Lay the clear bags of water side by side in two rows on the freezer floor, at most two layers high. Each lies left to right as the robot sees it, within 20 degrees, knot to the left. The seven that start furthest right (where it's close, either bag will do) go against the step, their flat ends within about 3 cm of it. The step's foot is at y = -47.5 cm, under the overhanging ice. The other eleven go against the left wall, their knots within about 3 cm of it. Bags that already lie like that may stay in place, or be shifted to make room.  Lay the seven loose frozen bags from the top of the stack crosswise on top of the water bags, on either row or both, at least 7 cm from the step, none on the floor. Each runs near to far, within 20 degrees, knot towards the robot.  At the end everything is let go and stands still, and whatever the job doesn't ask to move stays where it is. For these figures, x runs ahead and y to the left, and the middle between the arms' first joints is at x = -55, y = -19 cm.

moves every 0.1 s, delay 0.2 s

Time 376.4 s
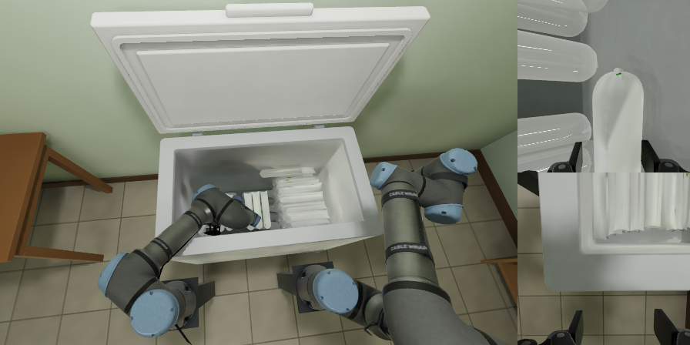C567 R636714314500600500490500599065 L428899321445584499417446491056

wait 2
L504495500
L507490500
L510485500
L513481502
L511483502
L511483502501500500508
L512482502501500500508
L513481502501500500508
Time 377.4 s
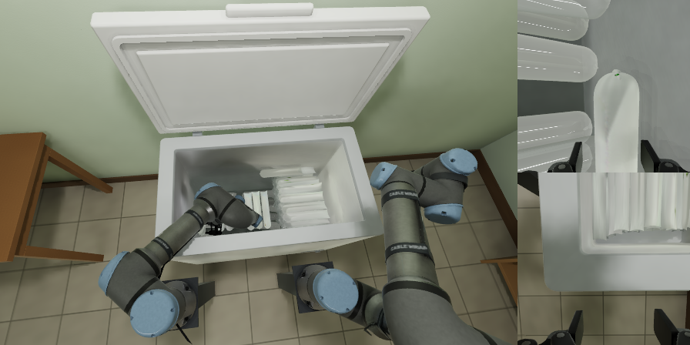C567 R636714314500600500490500599065 L431895321445584499417446492056

L514480502501500500508
L513481502
L513480502
L513480502
L513479502
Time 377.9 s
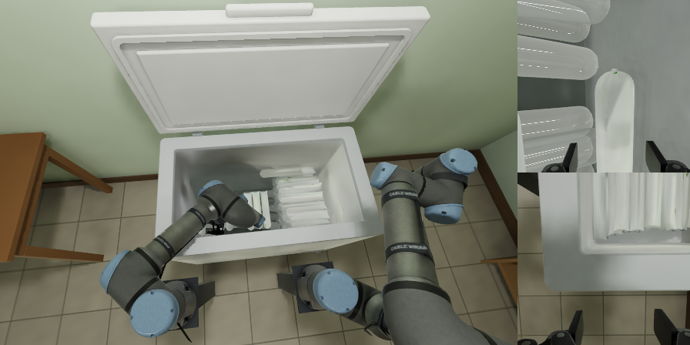C567 R636714314500600500490500599065 L435889321445584500417445491064

L514479502
L513480502
L510485501
L506490501
L504494501
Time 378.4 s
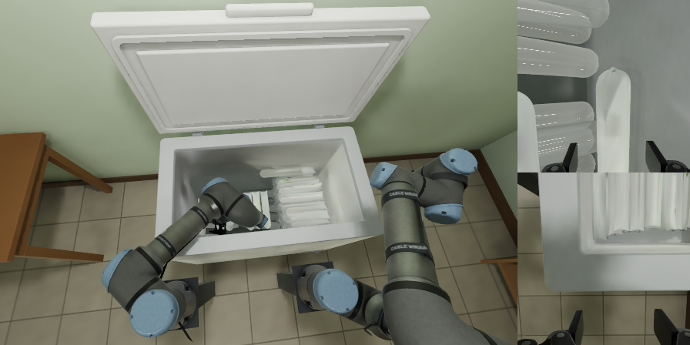C567 R636714314500600500490500599065 L438884321445584500417445491064

L502496501
L501498501
L501498501
L501499501
hold
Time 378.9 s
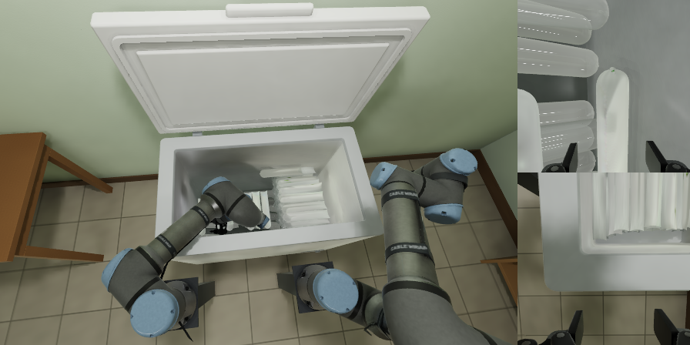C567 R636714314500600500490500599065 L439882321445584500417446491064

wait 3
L501500501499501499500
L504501504499504497500
L509501507498508494500
L515502512498513490500
L522501516498519487500
L528500521498524484500
L533497526499529483500
L537493530500533482500
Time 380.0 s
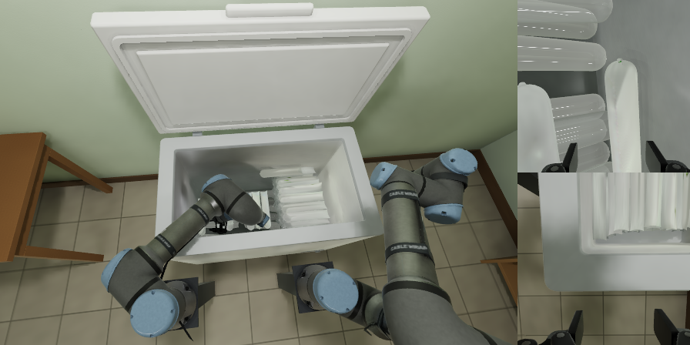C567 R636714314500600500490500599065 L444882325454588505412453503064

L539489532502536483500
L540486534504537484500
L539482533506537486500
L537480532507535488500
L533480529508531490500
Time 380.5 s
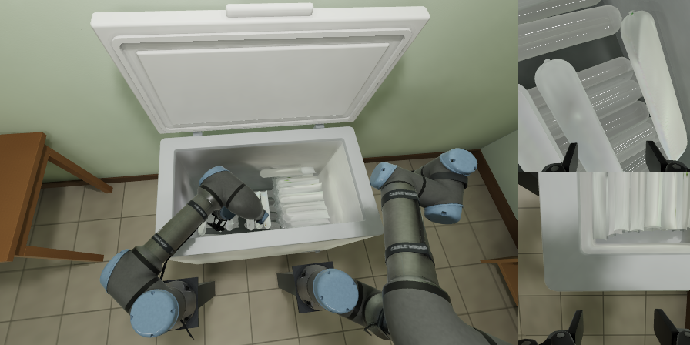C567 R636714314500600500490500599065 L455880334475595519411469535064

L527481524507526492500
L520485518506519494500
L512490511504513496500
L507494506502507498500
L503497503501504499500
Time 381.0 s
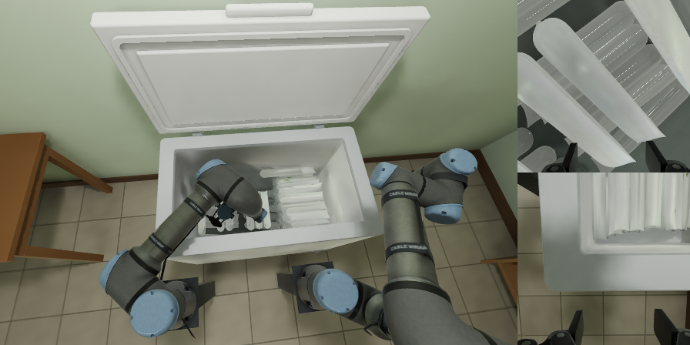C567 R636714314500600500490500599065 L464874341490595530422474557064

L501499502
hold
hold
hold
hold
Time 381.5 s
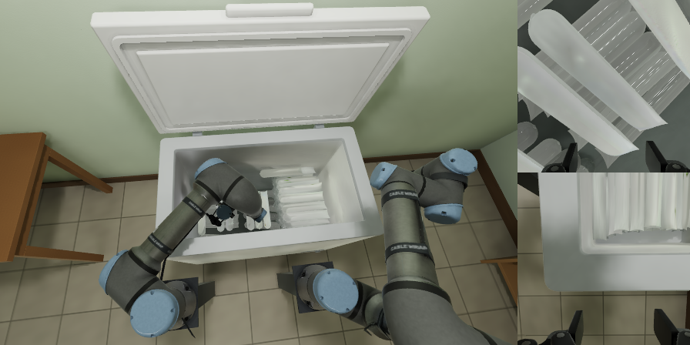C567 R636714314500600500490500599065 L465874342492595532424474559064

hold
L502499501501501500500
L509498505502504498500
L520496511505510496500
L533492519508517493500
L546487526513525491500
L558480534517531489500
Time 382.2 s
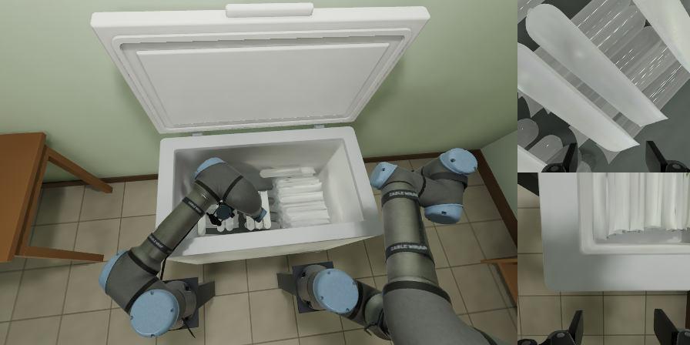C567 R636714314500600500490500599065 L467873344495594534425474561064

L569471539522537489500
L577460543528541489500
L582448544533544490500
L585436544538545492500
L584426541542544494500
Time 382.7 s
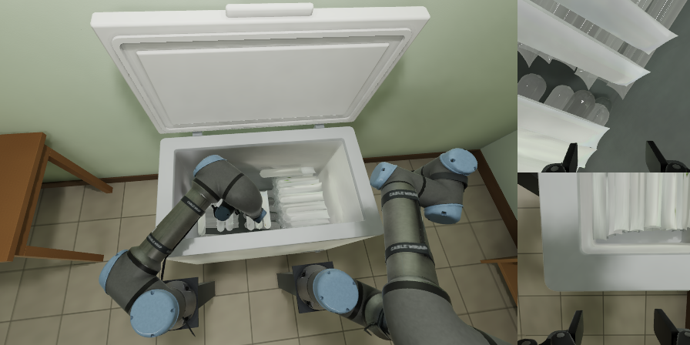C567 R636714314500600500490500599065 L486866356522584550449466579064

L581418537544542496500
L576413531546539497500
L568411525546535498500
L559414519544530499500
L549422513540525500500
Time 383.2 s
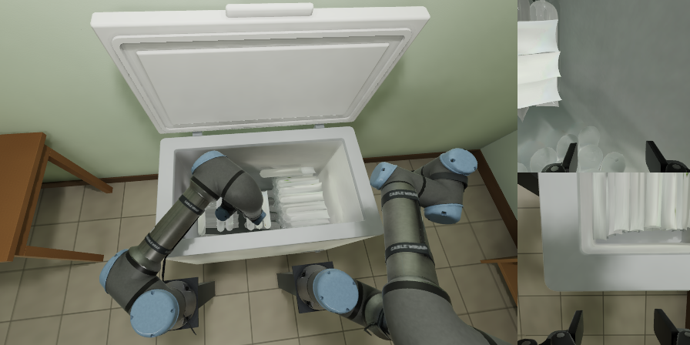C567 R636714314500600500490500599065 L509845367550558564478437574064

L539434508533519501500
L528451504525513501500
L518468502516508501500
L511481500509505500500
L506490499504502500500
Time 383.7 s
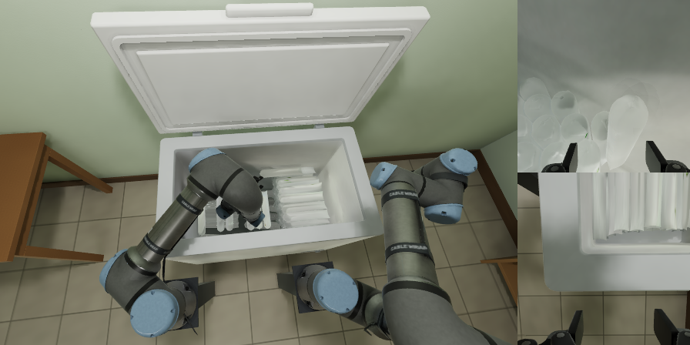C567 R636714314500600500490500599065 L523822371567531567494412547064

L503495499
L502498499
hold
hold
hold
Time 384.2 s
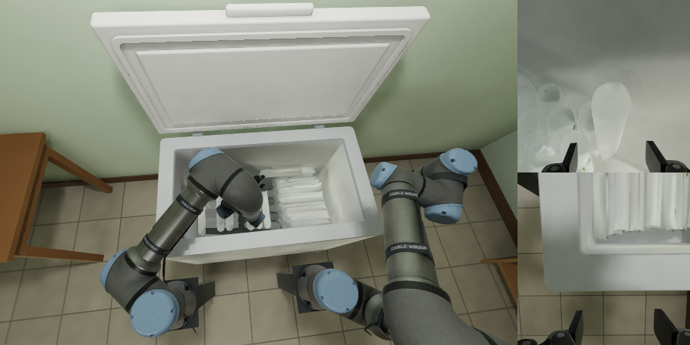C567 R636714314500600500490500599065 L525820371568529567495410544064

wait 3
L503502505499501500495
L507503509498501499495
L511503513496502499495
L513505516495502499490
L514506516494502499500
L511506513495502499500
L511507513497501499500
